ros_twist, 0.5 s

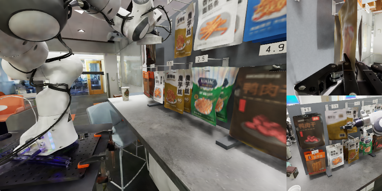R 487 296 502, 29 93 -24, -95 30 0, 7. Camera 316 -531 291, 13 97 -19, 99 -14 -3

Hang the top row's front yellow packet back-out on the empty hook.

twist: {linear: {x: 0.031, y: 0.008, z: 0.001}, angular: {x: 0.00, y: 0.00, z: 0.00}}
gripper: {position: 0.007}
